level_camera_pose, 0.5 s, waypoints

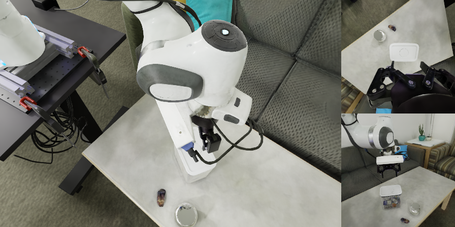R 81 535 255, 0 100 0, -34 0 94, 88. Camera 814, 0 85 52, 100 0 0
R520634314500600500466500594088

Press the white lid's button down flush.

R519633314500600501465499594088
